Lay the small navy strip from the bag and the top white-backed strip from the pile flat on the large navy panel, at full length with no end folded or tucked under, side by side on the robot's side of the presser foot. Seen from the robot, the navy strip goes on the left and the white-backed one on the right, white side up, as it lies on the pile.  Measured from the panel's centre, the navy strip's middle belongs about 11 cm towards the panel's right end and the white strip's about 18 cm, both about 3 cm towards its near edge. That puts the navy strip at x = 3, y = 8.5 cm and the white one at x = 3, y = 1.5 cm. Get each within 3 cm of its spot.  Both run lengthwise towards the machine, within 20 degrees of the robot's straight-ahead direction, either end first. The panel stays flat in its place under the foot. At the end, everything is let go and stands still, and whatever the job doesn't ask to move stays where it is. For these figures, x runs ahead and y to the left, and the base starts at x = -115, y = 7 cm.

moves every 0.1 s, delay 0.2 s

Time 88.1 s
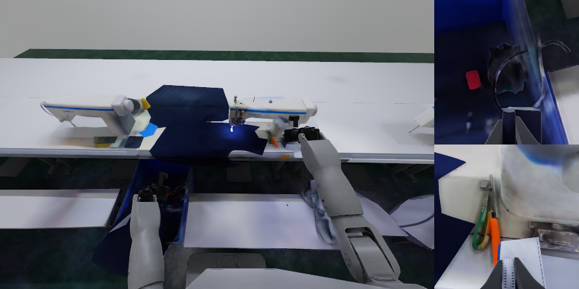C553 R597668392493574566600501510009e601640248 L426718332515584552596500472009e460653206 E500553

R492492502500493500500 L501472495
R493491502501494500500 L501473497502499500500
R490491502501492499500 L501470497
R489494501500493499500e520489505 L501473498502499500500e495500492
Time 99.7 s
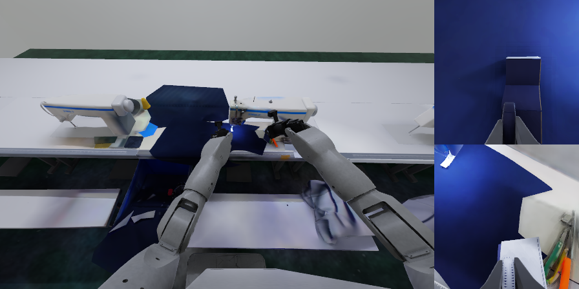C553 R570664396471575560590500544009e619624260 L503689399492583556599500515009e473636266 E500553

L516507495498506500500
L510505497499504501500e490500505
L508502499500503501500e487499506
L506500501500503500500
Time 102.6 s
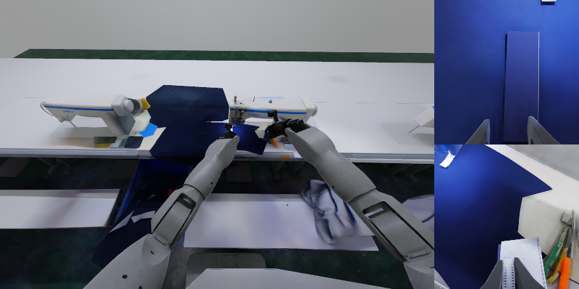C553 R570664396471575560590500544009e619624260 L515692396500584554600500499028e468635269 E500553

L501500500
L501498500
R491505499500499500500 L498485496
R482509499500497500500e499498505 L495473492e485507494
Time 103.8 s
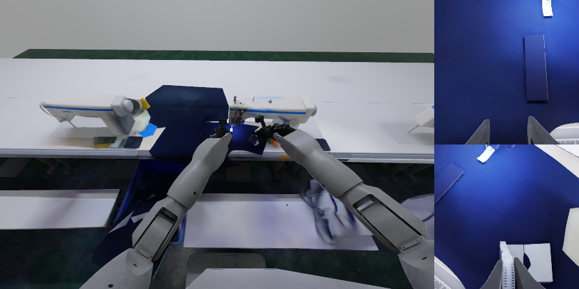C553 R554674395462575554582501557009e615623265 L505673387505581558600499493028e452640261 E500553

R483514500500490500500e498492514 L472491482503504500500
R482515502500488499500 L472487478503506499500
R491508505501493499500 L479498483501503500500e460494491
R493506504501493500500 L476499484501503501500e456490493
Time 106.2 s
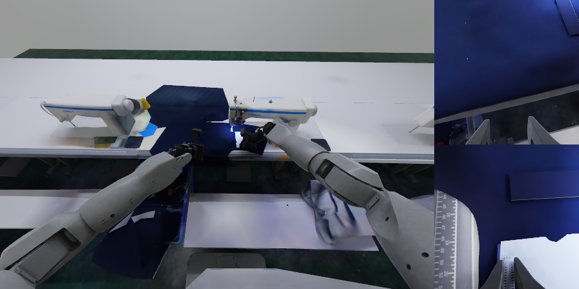C553 R534693390433574505508500600009e595611289 L476663363518575563596500473028e392620249 E500553

R500503499 L501504498
R501503499 L503505497
R500502499 L501503498
hold
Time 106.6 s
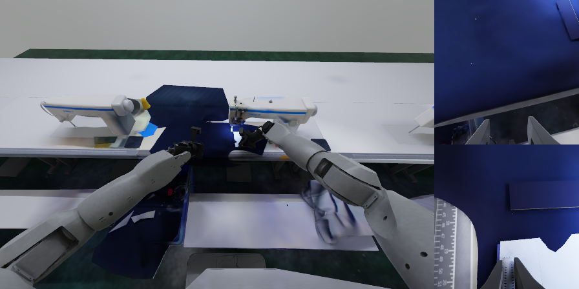C553 R533692390433574505508500600009e594611290 L475661364518575564596500473028e391618250 E500553

hold
hold
hold
hold
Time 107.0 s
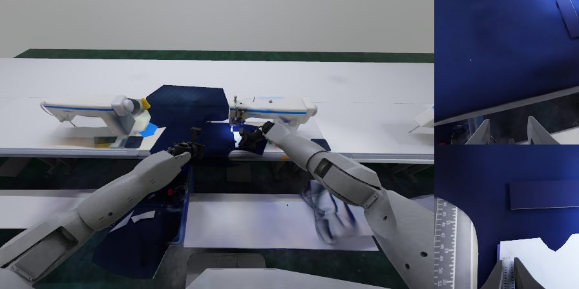C553 R533692390433574505507500600009e594611290 L475662364518575564596500474028e391618250 E500553

R500501500500500500520
R500501500500500500520
R500501500500500500513
hold
hold
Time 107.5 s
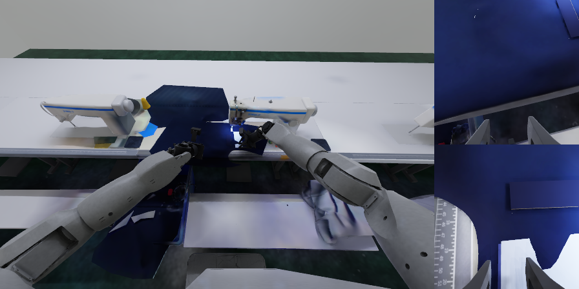C553 R533692390433574505507500600028e594611290 L475662364518575564596500474028e391618250 E500553

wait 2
R500500500
R500499500
R504485499
R510473497
R520467494500503500500
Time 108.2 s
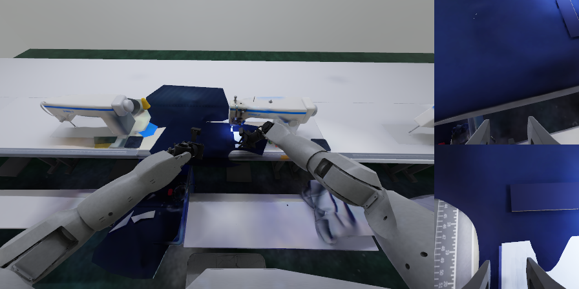C553 R533691390433574504507500600028e596610289 L475662364518575564596500474028e391618250 E500553

R528467494500506500500
R534474490501510501500
R534480487501512502500
R535489479499513501500
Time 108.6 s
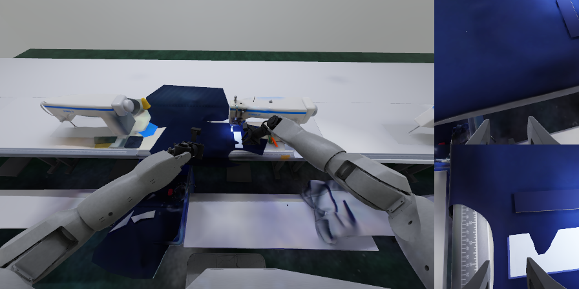C553 R538677388433574508512500599028e610608285 L475662364518575564596500474028e391618250 E500553

R534492477499513501500
R533489479500513501500
R531488483500511501500
R522493488499507501500e519503478
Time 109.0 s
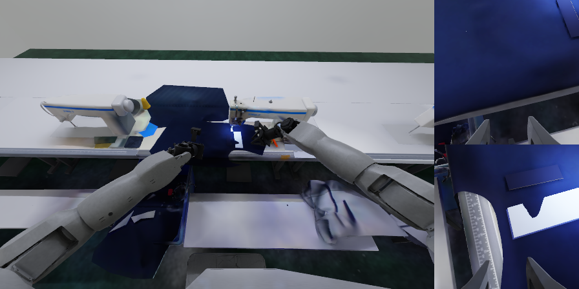C553 R550671382434573521530499596028e626607273 L475662364518575564596500474028e391618250 E500553

R518494491500506501500e514504481
R513494491500507501500
R510496487499505501500
R511499490499504500500
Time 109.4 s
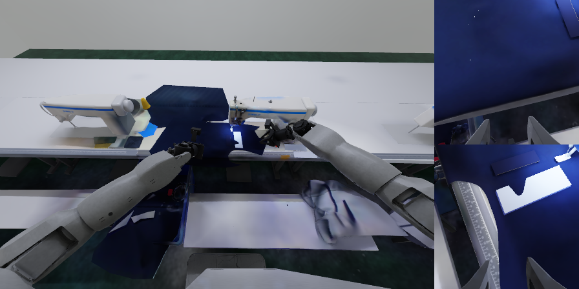C553 R560665379436571529541499591028e635607264 L475662364518575564596500474028e391618250 E500553

R512498494500504500500
R511496497500504500500
R508496496500503501500
R506498496500503501500
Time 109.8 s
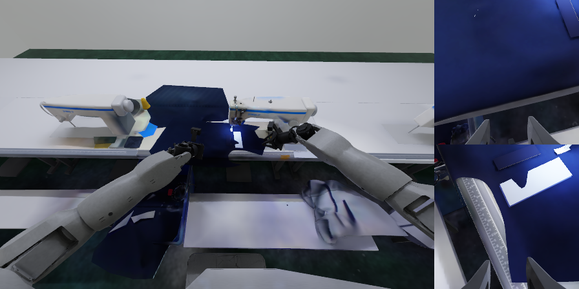C553 R562664375438571532545500589028e639607259 L475662364518575564596500474028e391618250 E500553

R507499496500503500500
R507499496500503500500
R505499498
R503500499
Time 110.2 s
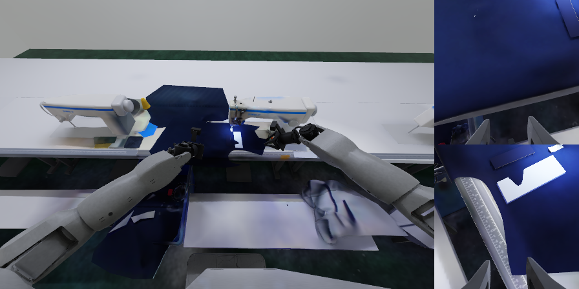C553 R565663374438571534549500587028e641606257 L475662364518575564596500474028e391618250 E500553

hold
hold
hold
hold
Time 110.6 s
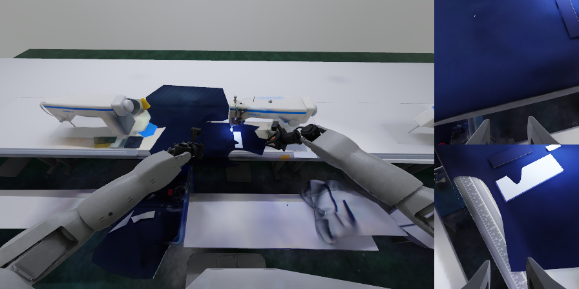C553 R565662373439571535549500587028e642606256 L475662364518575564596500474028e391618250 E500553

hold
hold
hold
hold
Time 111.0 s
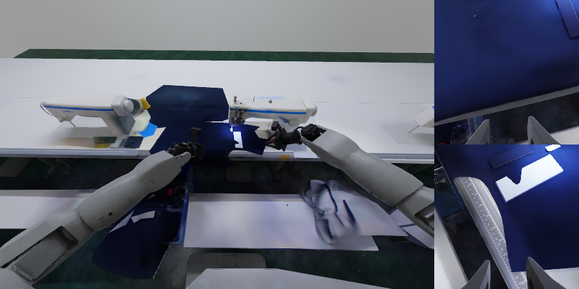C553 R565662373439571535550500587028e642606256 L475662364518575564596500474028e391618250 E500553

hold
hold
hold
hold
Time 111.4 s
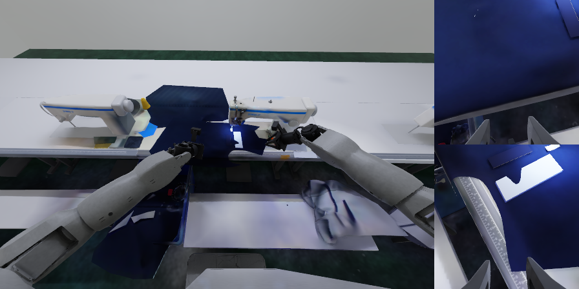C553 R566662373439571535550500587028e642606256 L475662364518575564596500474028e391618250 E500553

hold
hold
hold
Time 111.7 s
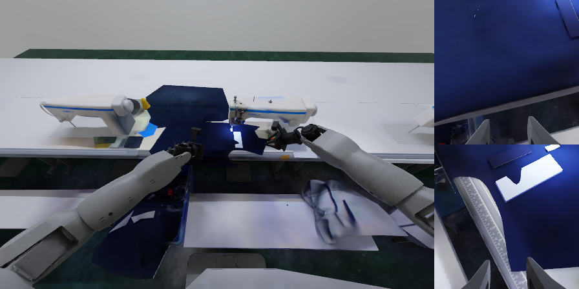C553 R566662373439571535550500587028e642606256 L475662364518575564596500474028e391618250 E500553

hold
hold
hold
hold
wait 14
done
